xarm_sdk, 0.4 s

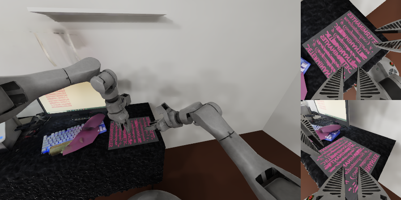R 445 35 92, 47 61 -65, 79 -61 0, 39. L 397 168 108, 20 -11 -98, -46 -89 0, 38. Base. Camera -118 24 608, 86 0 -51, 0 -100 0
right.set_servo_cartesian([444.6, 35.0, 91.9, -179.9, -49.8, 52.3])
right.set_gripper_position(277)
left.set_servo_cartesian([397.2, 168.4, 107.9, 179.8, -12.8, -27.2])
left.set_gripper_position(272)
base.move(0.0, 0.0, 0.0)

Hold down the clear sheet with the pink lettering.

right.set_servo_cartesian([444.6, 34.9, 91.9, -179.9, -49.8, 52.3])
right.set_gripper_position(281)
left.set_servo_cartesian([397.0, 168.6, 107.9, 179.8, -12.8, -27.2])
left.set_gripper_position(284)
base.move(8.0, -5.7, -0.2)
